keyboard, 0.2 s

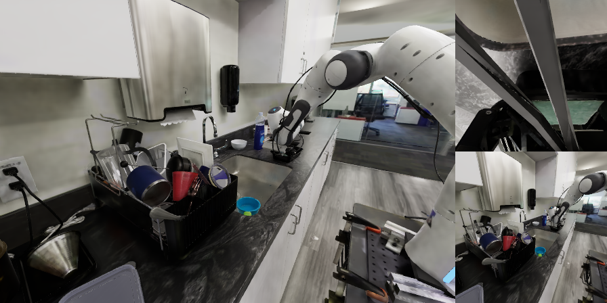R 347 420 1046, 32 89 33, -74 2 68, 75. Camera 441, 0 34 94, 100 0 0

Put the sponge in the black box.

> r1 x40
